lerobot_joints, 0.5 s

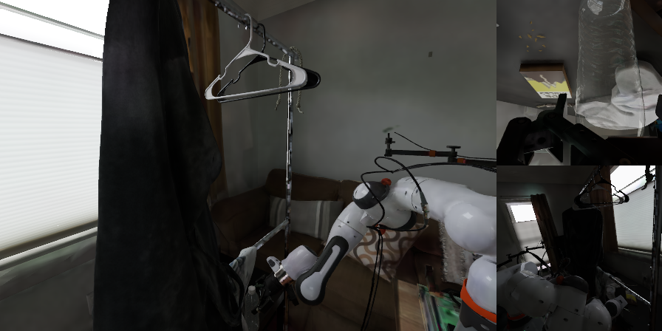R joints -53 93 36 -96 -56 193 -40, 647 3 129, 57 44 -70, -63 77 -2, 89. Camera 216 601 854, 58 -79 -17, -81 -59 -1
{"j1.pos": -52.9, "j2.pos": 92.6, "j3.pos": 35.9, "j4.pos": -96.4, "j5.pos": -55.5, "j6.pos": 193.2, "j7.pos": -39.8, "grip.pos": 100}

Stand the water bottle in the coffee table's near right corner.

{"j1.pos": -53.7, "j2.pos": 95.4, "j3.pos": 37.4, "j4.pos": -93.5, "j5.pos": -57.1, "j6.pos": 190.4, "j7.pos": -38.5, "grip.pos": 100}
